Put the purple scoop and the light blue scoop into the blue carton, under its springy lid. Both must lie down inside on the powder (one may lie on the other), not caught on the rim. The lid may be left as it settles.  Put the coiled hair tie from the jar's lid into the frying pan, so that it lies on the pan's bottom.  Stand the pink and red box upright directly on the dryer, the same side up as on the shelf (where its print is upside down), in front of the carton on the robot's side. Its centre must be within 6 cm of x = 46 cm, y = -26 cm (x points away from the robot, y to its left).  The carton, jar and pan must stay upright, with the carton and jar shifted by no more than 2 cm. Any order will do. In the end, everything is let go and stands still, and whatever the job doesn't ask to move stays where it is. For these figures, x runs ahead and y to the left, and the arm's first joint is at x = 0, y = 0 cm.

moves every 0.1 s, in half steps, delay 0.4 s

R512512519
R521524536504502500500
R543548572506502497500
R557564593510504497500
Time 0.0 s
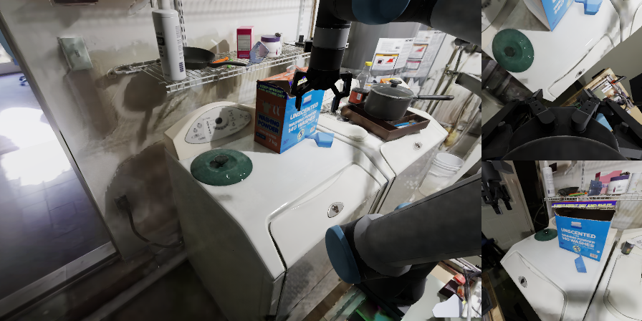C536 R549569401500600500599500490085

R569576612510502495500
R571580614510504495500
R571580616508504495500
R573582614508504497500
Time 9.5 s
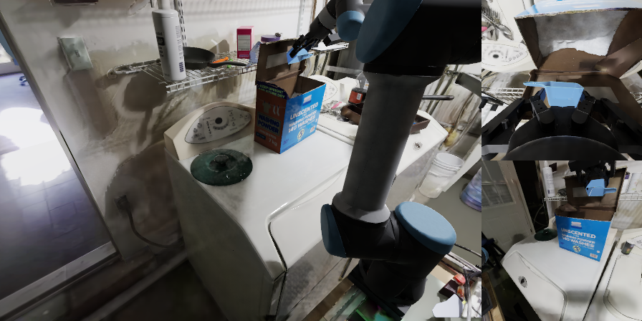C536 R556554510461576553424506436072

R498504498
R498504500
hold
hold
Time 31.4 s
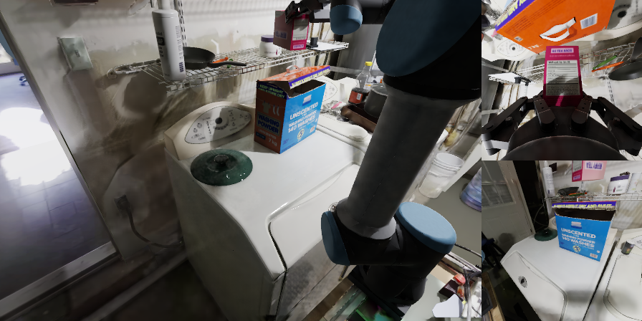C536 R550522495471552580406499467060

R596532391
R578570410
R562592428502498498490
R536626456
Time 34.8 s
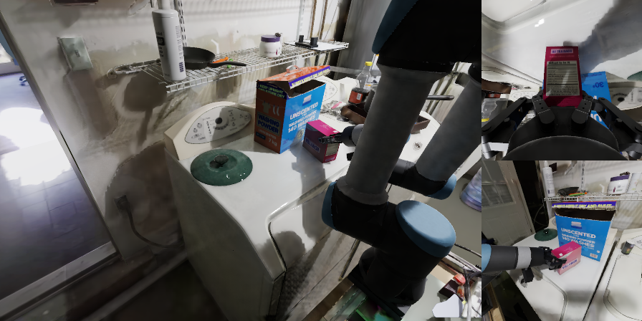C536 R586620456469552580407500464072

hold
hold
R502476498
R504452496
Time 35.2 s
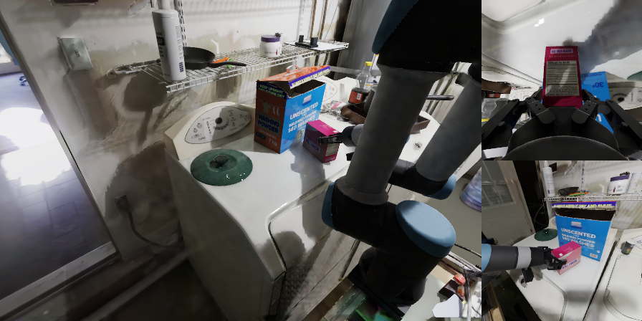C536 R585620456469552580407500464085

R505410493
R506386495
R500360504504502500500
R493352511
R486346519506504501500
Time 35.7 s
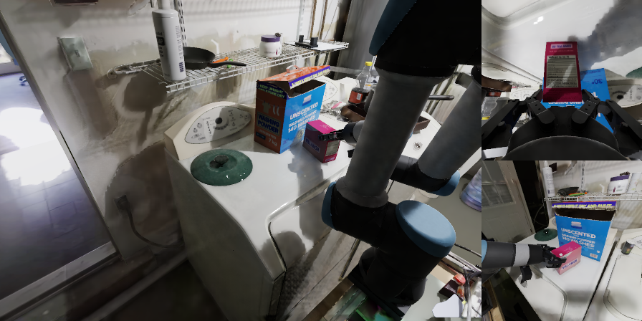C536 R586615455469552580407499464085

R484344522506504501500
R481346528506504501500
R481346530506504501500
R472352545506504501500
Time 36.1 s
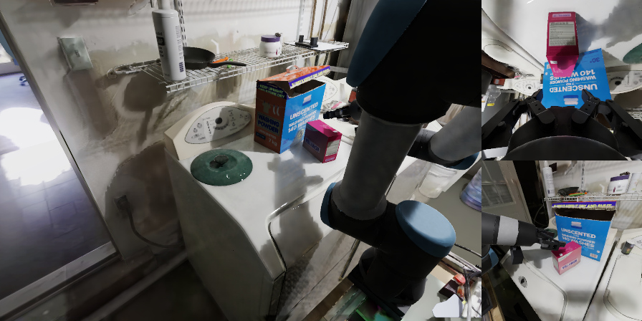C536 R585591456470551581406500465085

R467358559506506501500
R458376584506506501494
R455390599508506501494
R449414617508506503490
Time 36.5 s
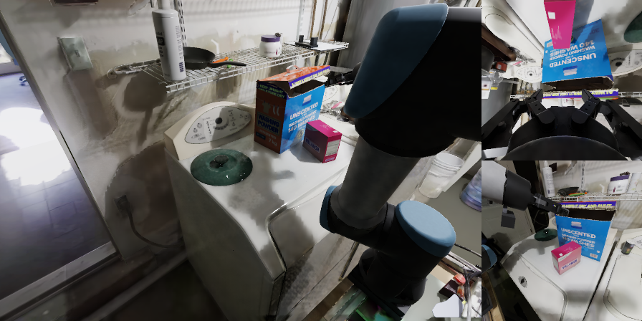C536 R582564462471548583405500467085

R445428626508506503495
R442450636508506503490
R441458638508506501495
R441468642508506501489
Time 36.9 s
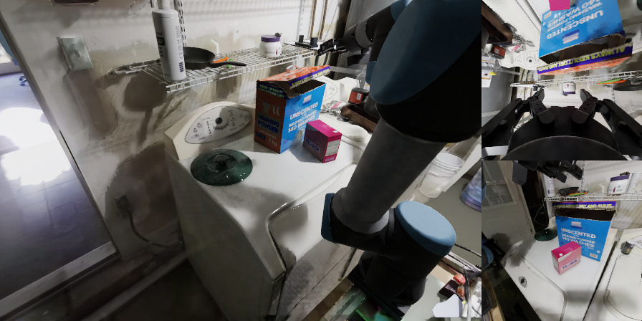C536 R575542477474543586404500471078

R441470642508506503495
R441476642508506503489
R441476642508506503495
R440492636506506501493
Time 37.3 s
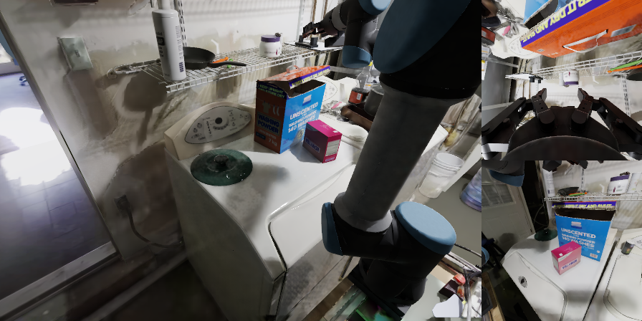C536 R564532501477539589403500475069

R442508630
R455520597
R468520569
R485514530
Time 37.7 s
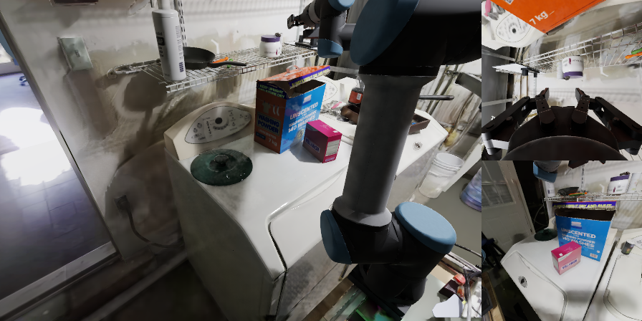C536 R554528527480534592402500478058

R491508513
R498502500
hold
hold
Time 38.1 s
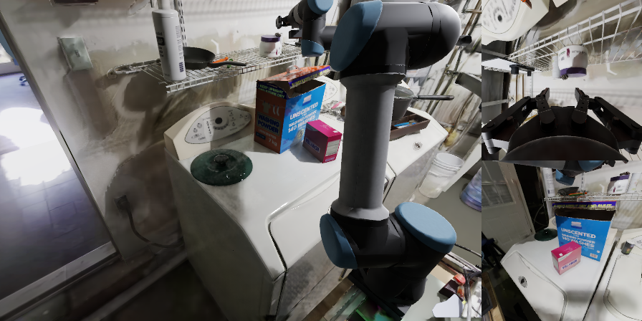C536 R546530543481533592402500479056

R495506514
R491514529
R486522545
R485524552
R485524550
R486522543
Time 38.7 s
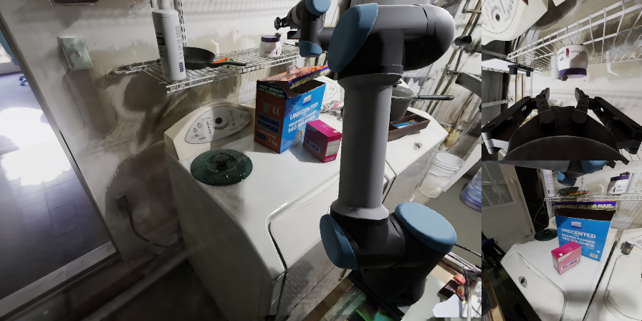C536 R546531546481533592402500479056

R491520531
R494516525
R497510512
R499504506
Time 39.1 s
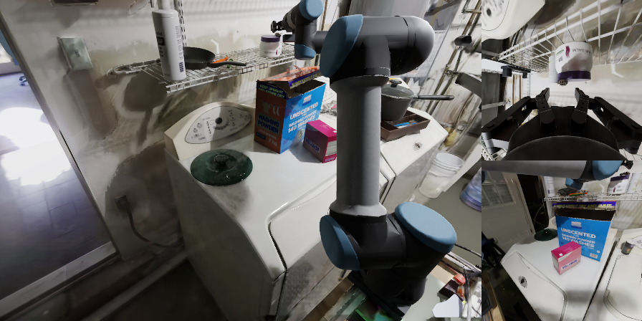C536 R543535554481533592402500479056

R500502502500500500460
R500502502500500500460
R500502500500500500460
R500500500500500500460
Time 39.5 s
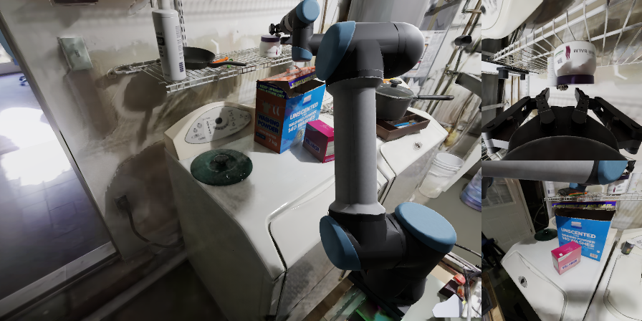C536 R542538558481533592402500479056

R500500500500500500475
R500500500500500500477
R500502500500500500477
R500502500500500500477
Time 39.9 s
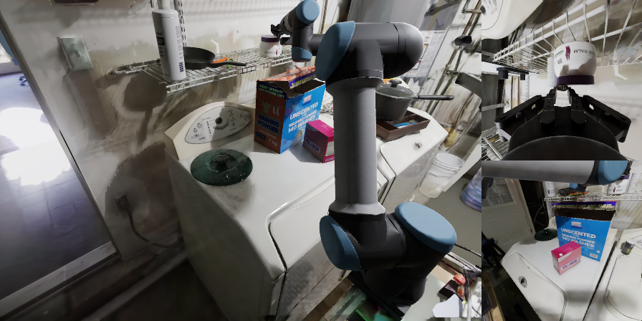C536 R542538558481533592402500479024

R495478494
R493456487
R475442474498498498490
R460444464496496498490
R425462445489488495490
R399478431485484493490
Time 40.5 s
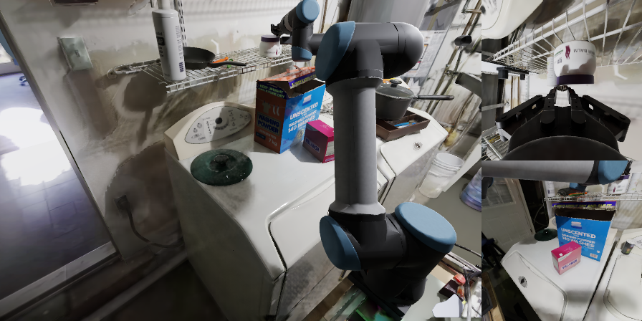C536 R542537558481533592402500479023

R376492417481478490490
R369494414481478490490
R367494410479478490490
R367492412479478490490
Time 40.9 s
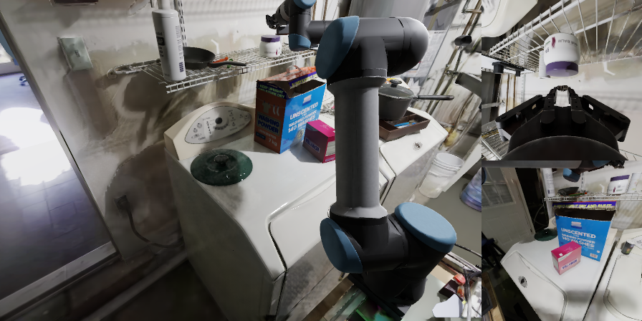C536 R533530551477538590403500475023

R369492412479478490490
R369492412481476490490
R367496414481478492490
R366500418481478492490
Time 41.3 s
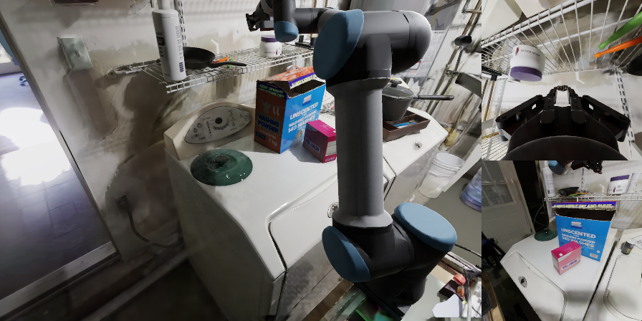C536 R509531536469551580407502462023

R365516426483482492490
R363528432485484493490
R369544448489488495490
R376552459492490497490
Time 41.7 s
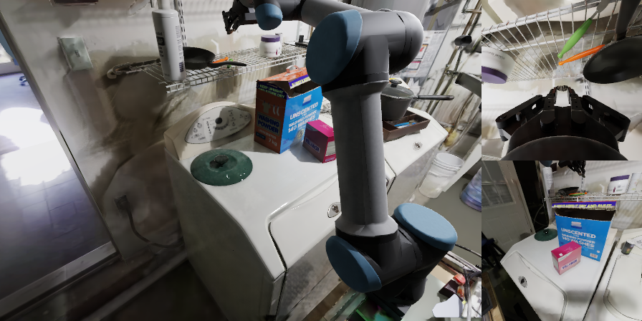C536 R485531521462563567414502449023

R407546472496494496490
R432534480
R469514491
R486506497
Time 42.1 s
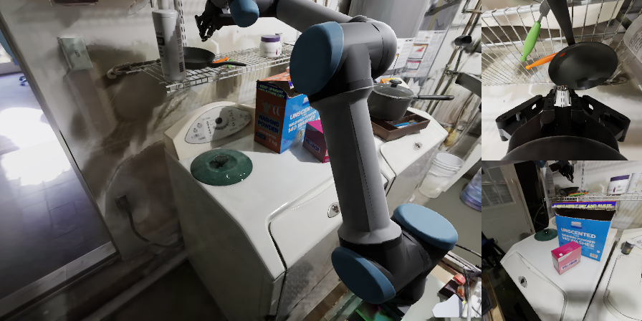C536 R461537509458570558419500441023

hold
hold
R498512504
R497528508
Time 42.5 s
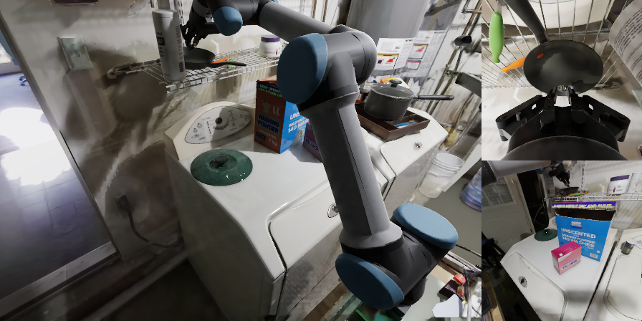C536 R449542506458572556420500440023

R493542511
R493548511
R493546511
R495544509
R497526506498500500527
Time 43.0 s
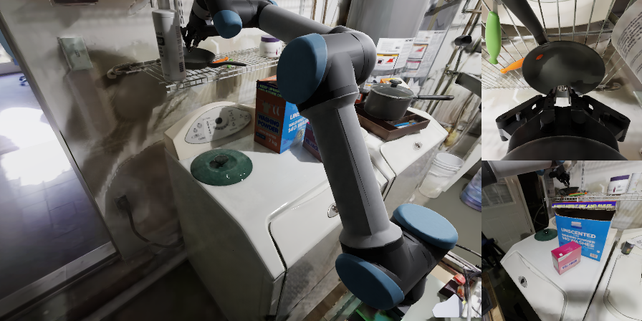C536 R449545507458572556420500440023

R498514502498500500527
R498504502498500500527
R500504502500500500518
R500504502500500500506
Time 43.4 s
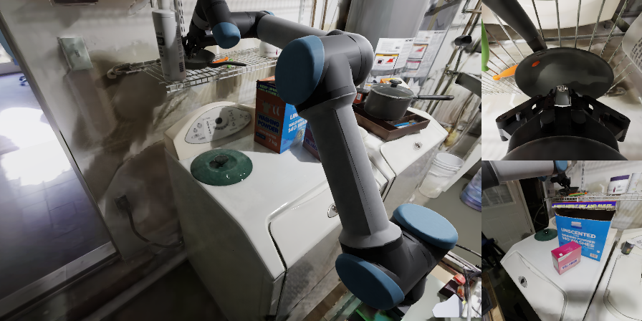C536 R448552508458572556420500440023

hold
hold
hold
R507480491
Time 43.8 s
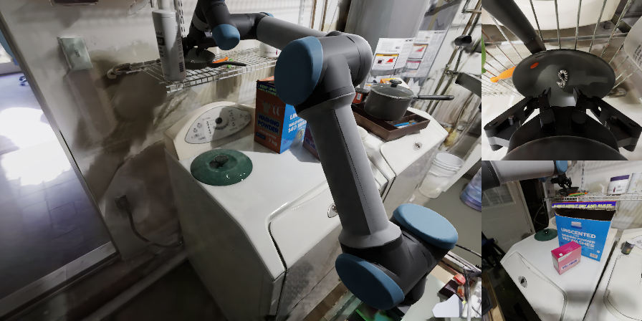C536 R448553508458572555420500440050

R513460485
R523430472
R529414465
R549406443
R564408430
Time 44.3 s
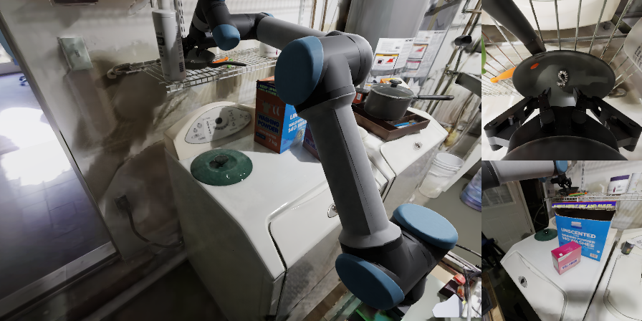C536 R448552508458572555420500440050

R575418421
R575426423
R561448438
R544462454
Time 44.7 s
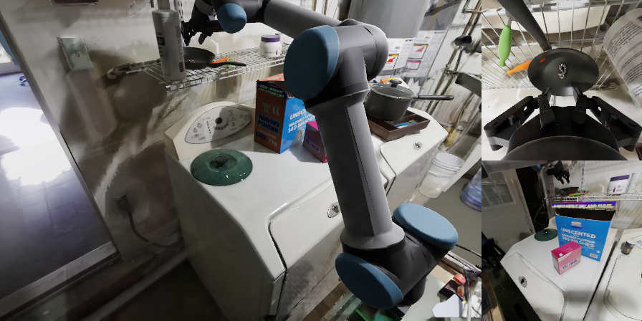C536 R454539500458572555420500440050

R522480478
R511490491
R504496498
hold
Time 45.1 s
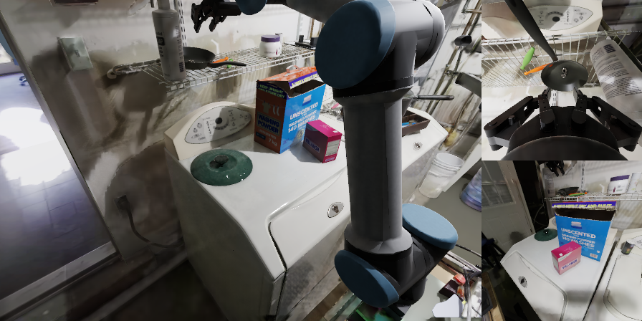C536 R466528488458572555420500440050

hold
hold
hold
hold
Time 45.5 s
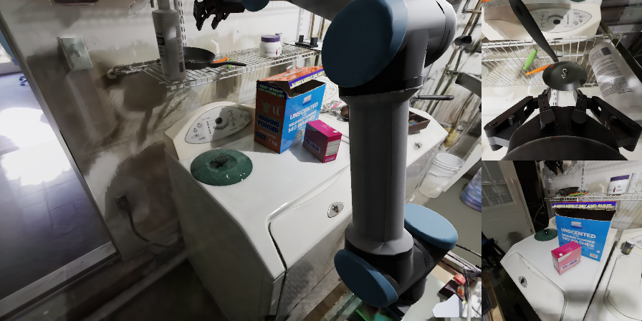C536 R468526486458572555420500440050

hold
hold
hold
hold
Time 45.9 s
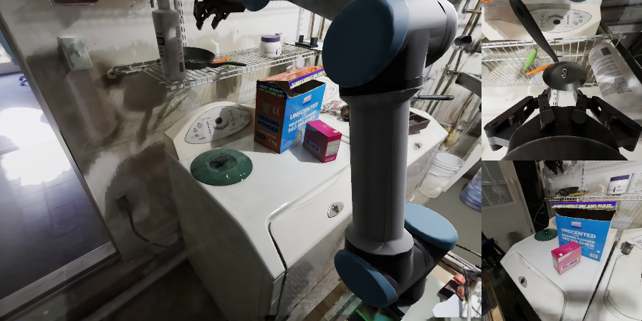C536 R468526486458572555420500440050

hold
hold
hold
hold
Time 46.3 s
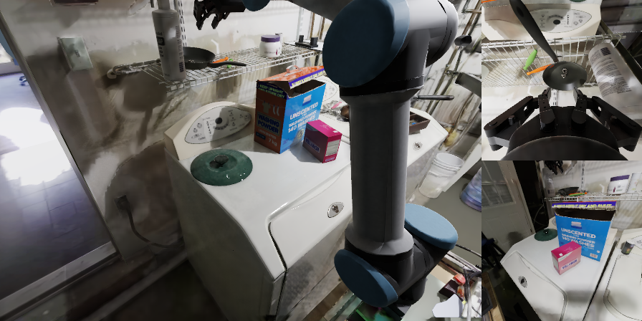C536 R468526486458572555420500440050

hold
hold
hold
hold
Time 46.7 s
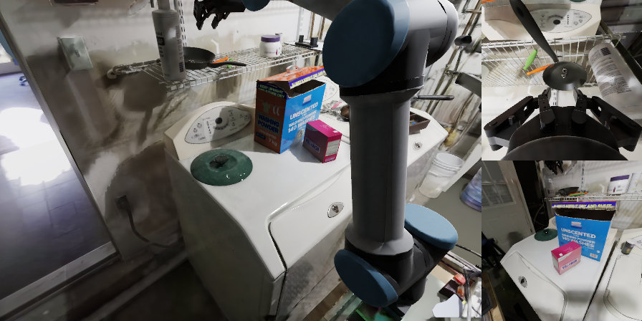C536 R468526486458572555420500440050

done
